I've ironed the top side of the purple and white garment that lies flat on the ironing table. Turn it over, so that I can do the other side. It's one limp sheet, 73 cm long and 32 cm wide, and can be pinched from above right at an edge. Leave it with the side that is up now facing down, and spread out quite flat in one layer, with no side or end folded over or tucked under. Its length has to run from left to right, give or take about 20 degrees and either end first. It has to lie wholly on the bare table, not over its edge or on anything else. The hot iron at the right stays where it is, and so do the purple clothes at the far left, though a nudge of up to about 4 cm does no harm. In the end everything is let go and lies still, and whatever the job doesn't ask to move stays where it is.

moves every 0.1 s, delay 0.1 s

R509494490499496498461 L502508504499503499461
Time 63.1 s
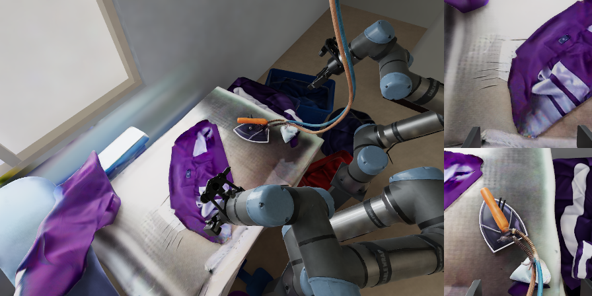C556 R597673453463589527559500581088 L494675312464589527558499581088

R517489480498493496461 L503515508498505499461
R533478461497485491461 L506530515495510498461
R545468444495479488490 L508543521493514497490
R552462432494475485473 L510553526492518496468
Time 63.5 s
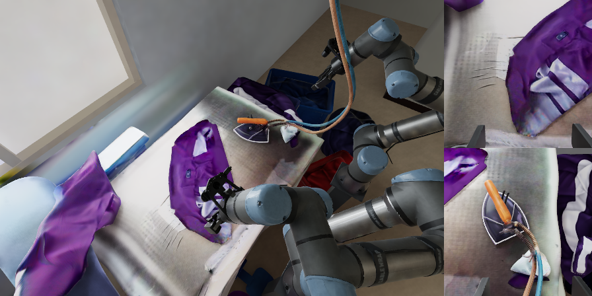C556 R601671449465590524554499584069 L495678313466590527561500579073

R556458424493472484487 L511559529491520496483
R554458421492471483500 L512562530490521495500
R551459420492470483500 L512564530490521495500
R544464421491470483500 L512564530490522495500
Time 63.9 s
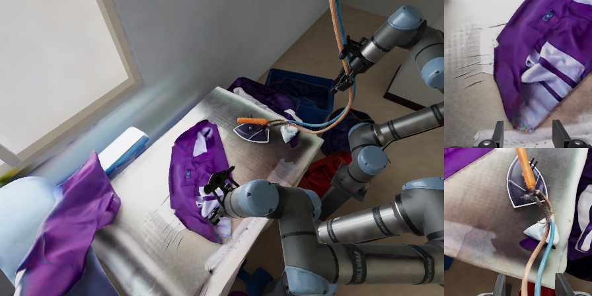C556 R613661431473596511534498594049 L497691320473593525573503568048

R538467422491470483500 L512565529490522495500
R527475421492468483500 L512565529490522495500
R518482419492466483500 L512566528490522495500
R500500418493461484500 L512566528490522495500
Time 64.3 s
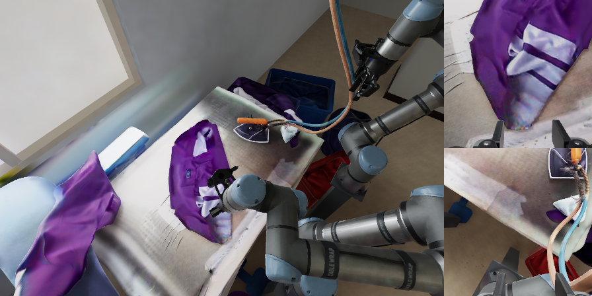C556 R622653411486599498509503600049 L500707327481596521584505553048

R485517418493457485500 L511566527490522495500
R468539426495456488500 L511567526490522496500
R455557434497456491500 L511567525490522496500
R445572447498458495500 L510568524490521496500
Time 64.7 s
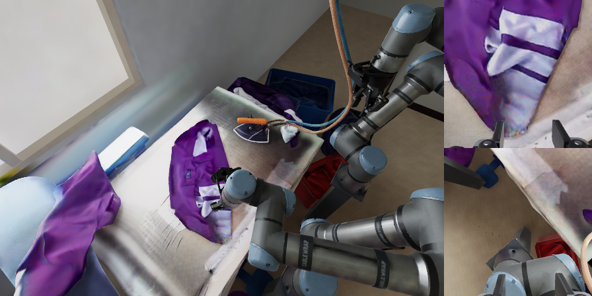C556 R619656392500600491475509596049 L503723334488598516593505537048

R440582458500460497500 L510568522490521495500
R435588471500463499500 L509569520490521495500
R432591480501466501500 L509569518490522495500
R435584489501471502500 L507564514491520495500
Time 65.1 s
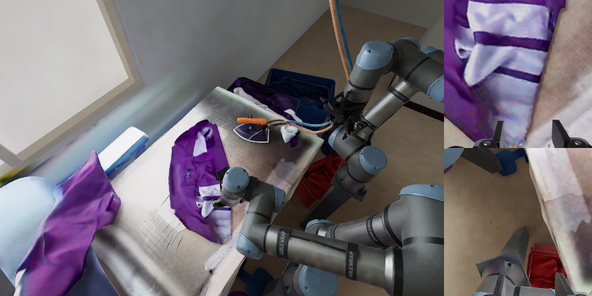C556 R602677381507599491442511581049 L505741340495600508598504517048

R439577496502475502500 L506559511492518496500
R450563500501480502500 L504549507493515497500
R459551502501484502500 L503540505494512497500
R472534502501490501500 L502527503496508498500
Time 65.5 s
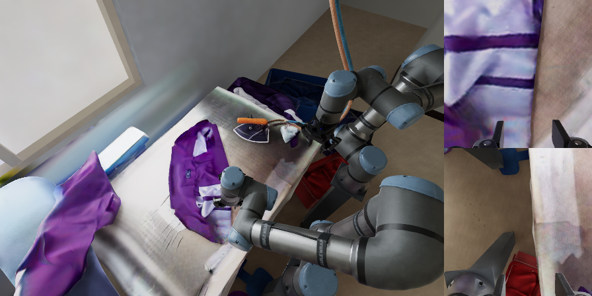C556 R590693379507600493428509569049 L506753342499600503600501504048

R483521501501494501500 L502517501498505499500
R490511501500497500500 L501510500499503499500
R495506501 L501505500
R497503501 L501503500
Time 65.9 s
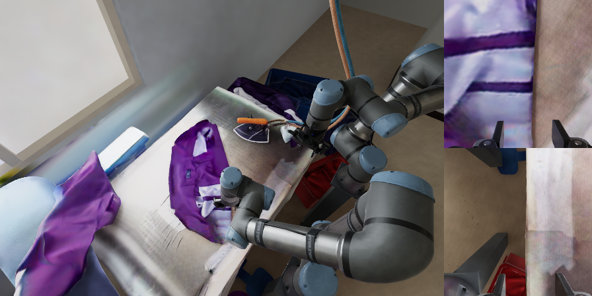C556 R584700380506600494423509564049 L506758343500600500600500499048

hold
hold
hold
hold
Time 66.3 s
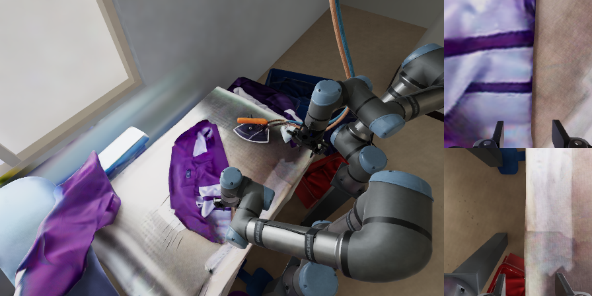C556 R584700380507600494423509563049 L507759343500600500600500498048

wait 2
L502513501
L504526502
L505535503
L505540503
L504538503
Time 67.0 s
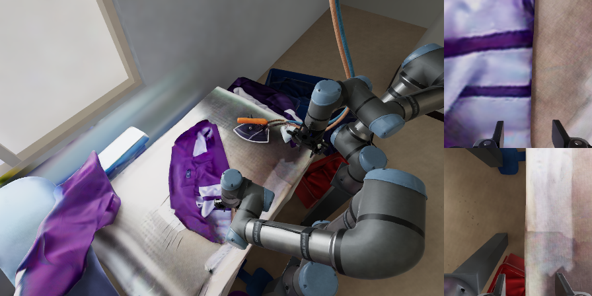C556 R584700380507600494423509563049 L507764343500600500600500498048

L503535502
L502528501500501500500
L502523501
L501515500500501500460
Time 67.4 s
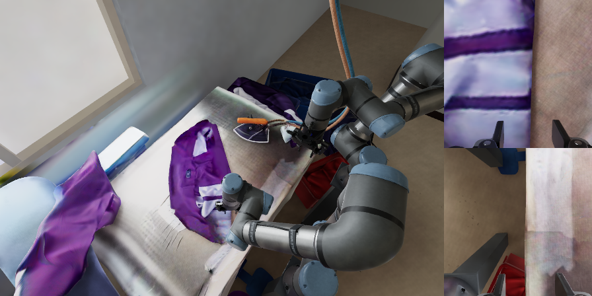C556 R584700380507600494423509564049 L508772344500600500600500498048

L501509500500501500460
L500505500500500500460
L500502500
L500501500500500500460
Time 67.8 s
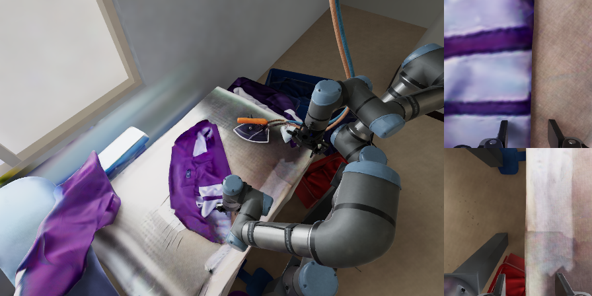C556 R584700380507600494423509563049 L508775344500600500600500497033

L501501500500500500474
L500501499500500500487
L500500499500500500491
L500500500500500500491
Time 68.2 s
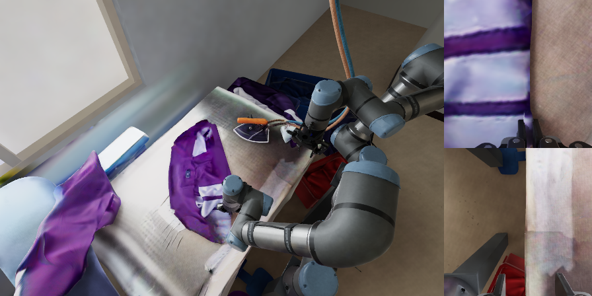C556 R584700380507600494423509563049 L508775344500600500600500497009

L500500500500500500491
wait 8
R495507500501498501500 L497498492500502500491
R489513501501496501500 L493497485500504500491
R477527502501493501500 L487495470500508500491
R468539503501490502500 L482494458500511500491
R454554506501486502500 L475495440500515500491
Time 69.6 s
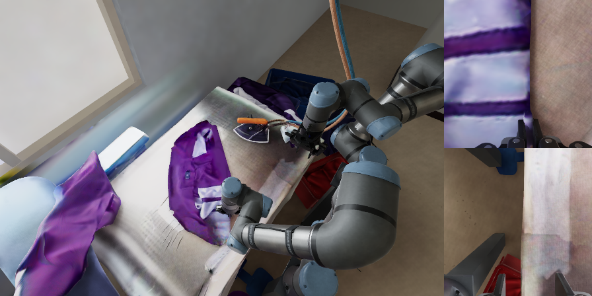C556 R581703380506600495421508561049 L507775340500600500600500494009

R444566509502483503500 L469496427500519500491
R435574511502482503500 L465498417500521500491
R430579513502481503500 L463499411500522500491
R428581515502482503500 L462499408500521501491
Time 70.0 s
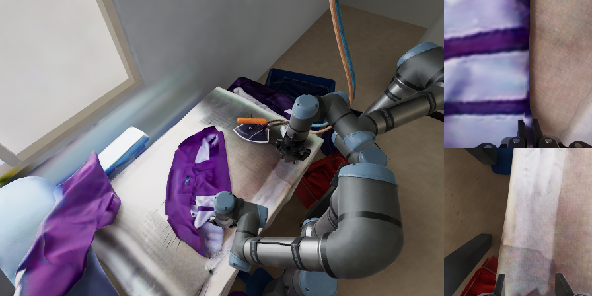C556 R566720382504600497413505549049 L498774322501600500597500477009

R426582516502482503500 L462499406500521501491
R425582516502484503500 L461499406500520501491
R424582516502485502500 L461499405500519501491
R429575515502488502500 L464499413500517500491
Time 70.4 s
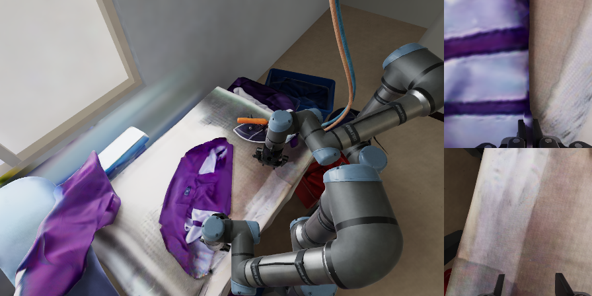C556 R550737385502600499407502537049 L490774302500600500593500463009

R434568513501490502500 L466499420500515500491
R446556511501493501500 L472499435500512500491
R456546508500496501500 L478500447500509500491
R471531506 L485500464500506500491
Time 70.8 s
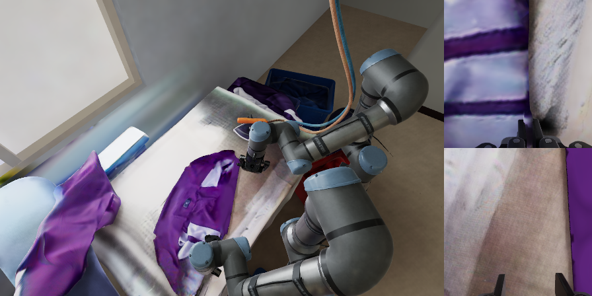C556 R533755388500600500404500528049 L481774281500600500587500450009

R482519504 L490500478500504500491
R491510502 L494499488
R496505501 L496499494
R498503501 L498499497
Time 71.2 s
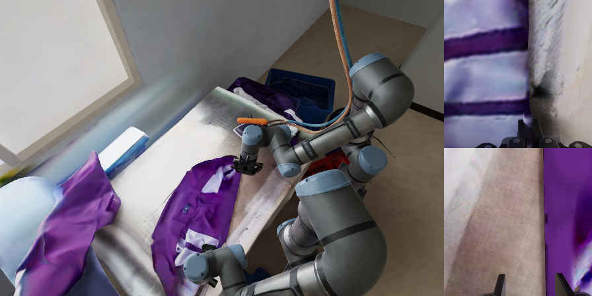C556 R528759389500600500404500527049 L479774276501600500585500448009

L498499498
hold
hold
hold
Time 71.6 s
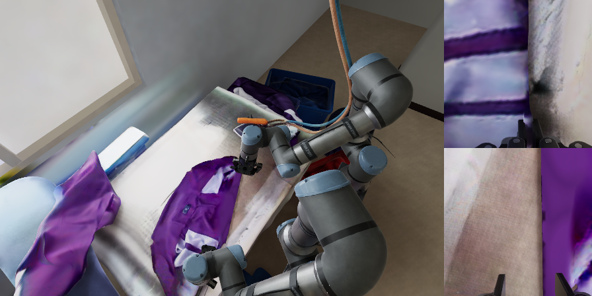C556 R528760389500600500404500527049 L479774276500600500585500447009

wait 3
R495511500
R489522500
R485531500500499500500
R484536500
R487535500
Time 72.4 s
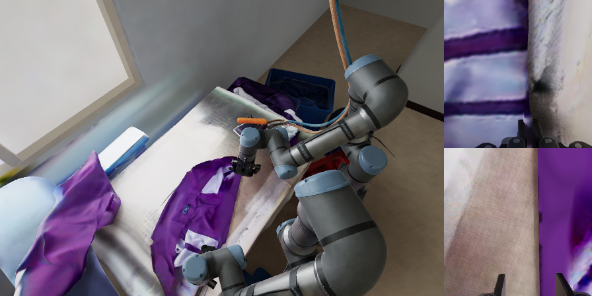C556 R526764389500600500404500527049 L479774275500600500585500447009

R490533501
R493527501
R495522500
R497515500501499500460
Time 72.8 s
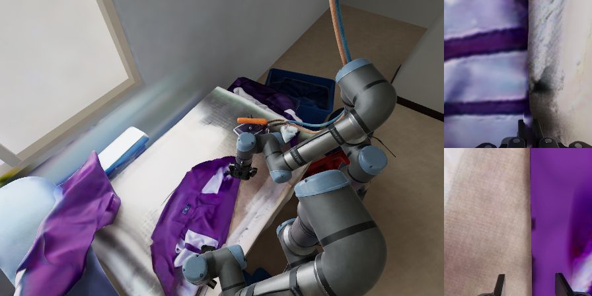C556 R523772389500600500404500526049 L479774276500600500585500447009

R499510500501499500460
R500506500501499500460
R501504500
R501502500500500500464
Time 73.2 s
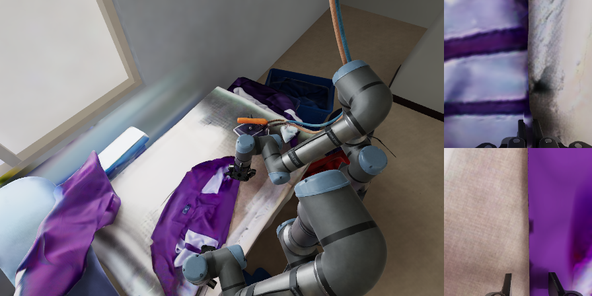C556 R523774390500600500403500526023 L479774276500600500585500447009

R501502500500500499478
R501501500500500499491
R501501500500500499491
R501500500500500500492
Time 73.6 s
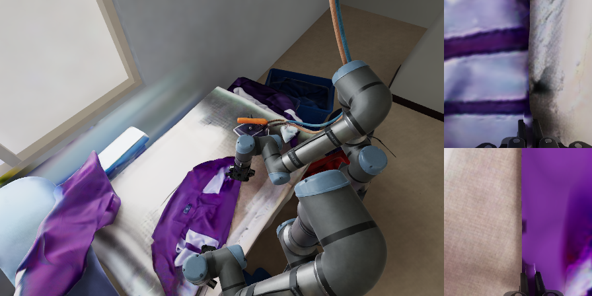C556 R523775389500600500403500526009 L479774276500600500585500447009

hold
hold
hold
hold
hold
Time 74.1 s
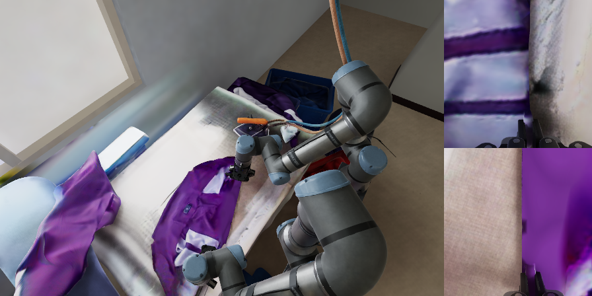C556 R523775389500600500403500526009 L479774276500600500585500447009

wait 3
R510495495500502499492 L504498497499501500491
R520491490499503499492 L508496495499502500491
R538480480499506498492 L516490490499504499491
R552471473498508498492 L523485485498506498491
R568454464498512497492 L531472481498507497491
R579440458498514496492 L537461478497507496491
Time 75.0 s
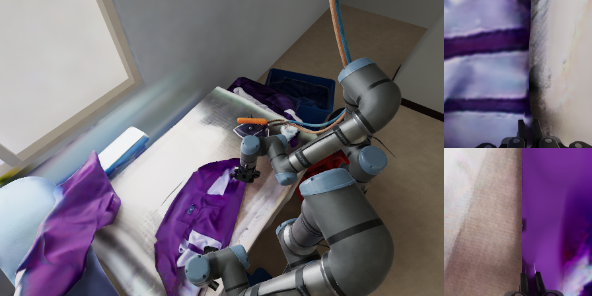C556 R533770384502600499405502531009 L482771273501600499583499444009

R582426456497515496492 L539447478497507495491
R582418456497516495492 L538435479497507495491
R575410460497515495492 L534424482497507494490
R569405463497514495492 L529415485497506495490
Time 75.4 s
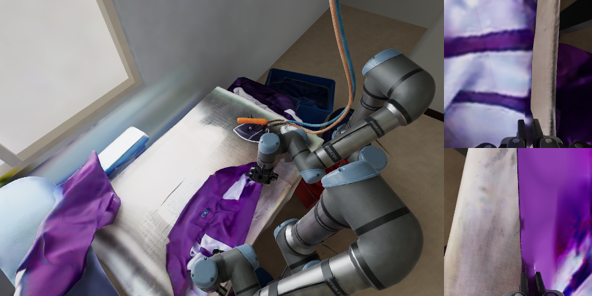C556 R552752373506600496410507543009 L491758268505600496579494439010

R559401468498513495492 L524409488497505495490
R550397472498512495492 L520404491497504495490
R539394479497510495491 L515400494496502495490
R530392484497509495491 L511397497496501495490
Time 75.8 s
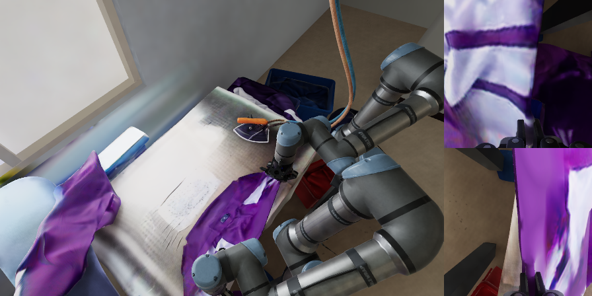C556 R565728365510599494415512552009 L497736265509599494576489436010

R516391493497508495491 L502396503496500495490
R504392501497507495491 L494396509496498495491
R479418518497505495491 L475422522496498495491
R457444533497504495491 L457448534496497495491
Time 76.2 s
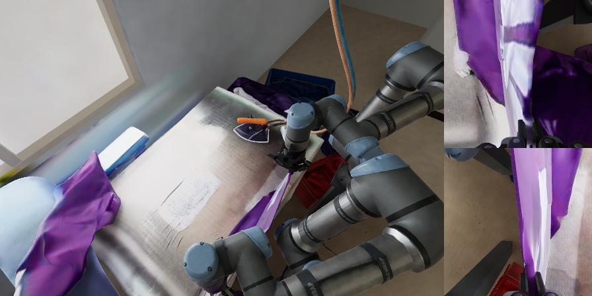C556 R569706364513599491419516556009 L497714265513599491576484437009

R441482544496502495491 L443485544496498495491
R432511550496501496491 L434513549496498495491
R428534553496501496491 L431536551496499495491
R428548553496500496491 L431550552496499495491
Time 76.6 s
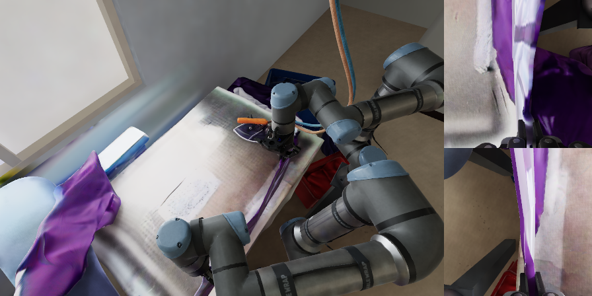C556 R557698373518598488421521557009 L485707274517598488576479439009

R428557553496500496491 L432559551496499495491
R429562552496500496491 L433564551496499495491
R430565552496500496491 L434567550496499495491
R430567551496501496491 L435568550496499495491
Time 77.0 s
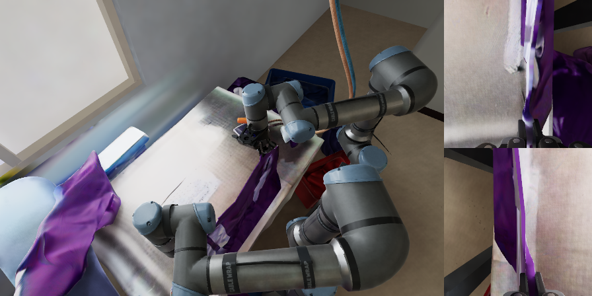C556 R540711385522596485422526557009 L468720286521597485576474440009

R431568550496501496491 L435569549497499495491
R431568550496501496491 L436570549497499495491
R431568550496500496491 L436570549496499495491
R431568550496500496491 L436570549496499495491
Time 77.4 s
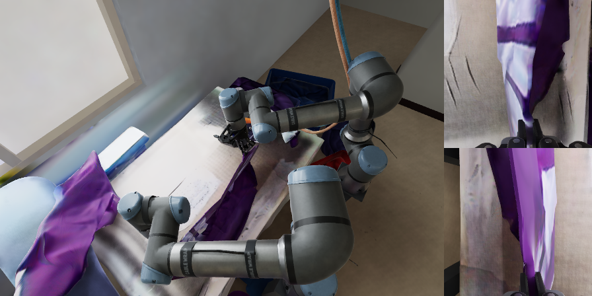C556 R523728397526595482423531556009 L452736298525595482575469442009

R429568551496501496491 L436569548496498496491
R428568552497501495491 L437568548495496496491
R427569554497502495491 L438566547494493496491
R425570554497502495491 L439564548494491496491
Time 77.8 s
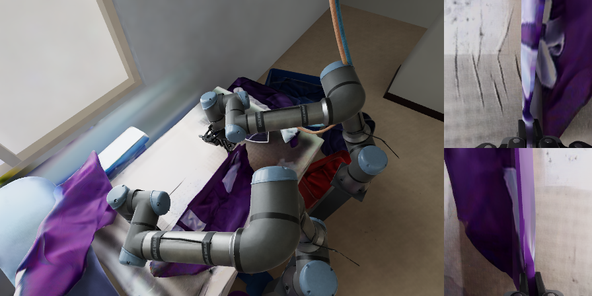C556 R504746411530593479425537555009 L434754311529593479575464445009

R429565551497502496491 L445555544493489497491
R434560548497502496491 L451547540493488498491
R445550539498502497491 L460536533494489499491
R456541532498502498491 L468527527495491499491
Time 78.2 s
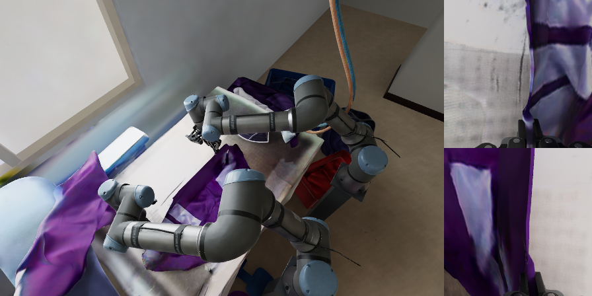C556 R488762424534591476428541556009 L421767321533591476579460454009

R470528522 L479518519496494500491
R481517514 L487512512498496500491
R490509508 L494507507
R494504504 L498504504
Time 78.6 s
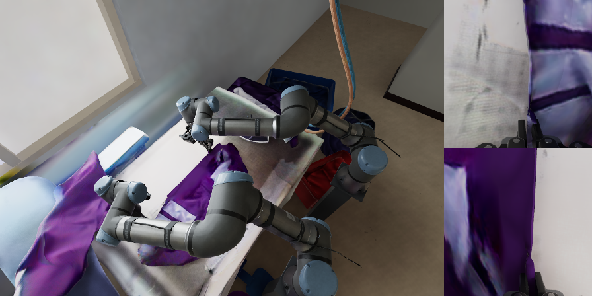C556 R481768428534590475429543556009 L416771325533591475582459459009

R497501502 L500503503
R498500502 L501502502
R498499501 L501502502
hold
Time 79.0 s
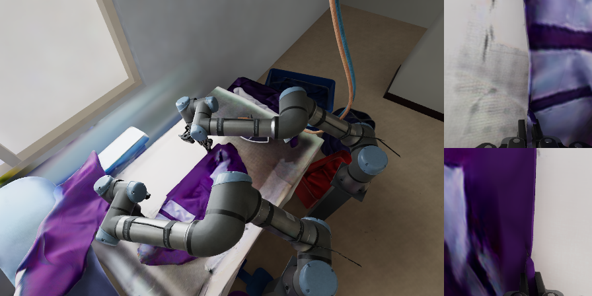C556 R481769429534590475429543556009 L415771326534591475582459460009

hold
hold
hold
hold
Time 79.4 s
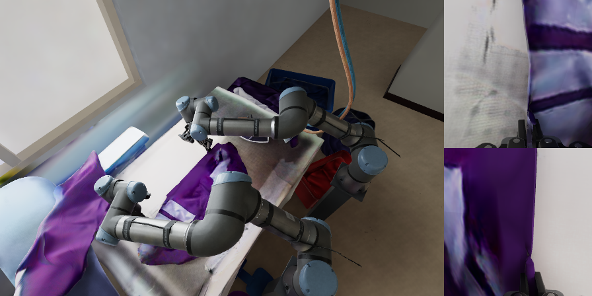C556 R480769429534591475429542556009 L415771326534591475582459460009

hold
hold
hold
hold
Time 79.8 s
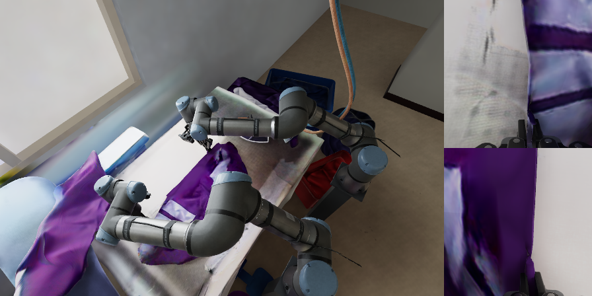C556 R480769429534591475429542556009 L415771326534591475582459460009

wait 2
R500499500500500500527 L500499500500500500526
R500499500500500500527 L500498500500500500526
R499497500500500500527 L499497500500500500526
R499496501500500500527 L498496500500500500526
